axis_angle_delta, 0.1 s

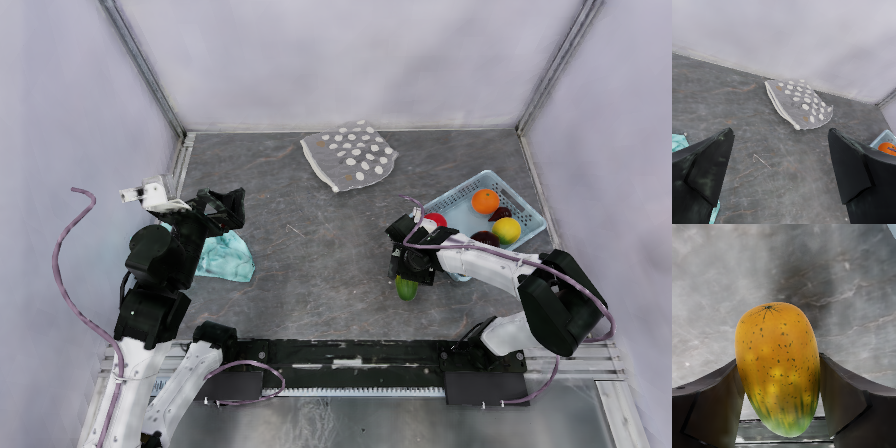R 196 -142 48, 32 2 -95, -21 -97 -9, 59. L 233 260 369, 100 -10 -2, -8 -92 38, 89. Camera -165 16 950, 50 2 -87, 0 -100 -3

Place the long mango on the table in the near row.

right position: 0.4 0.1 -1.3; rotation: 0.00 -0.61 -0.80 1.9; gripper: 5.2
left position: 0.0 0.0 0.0
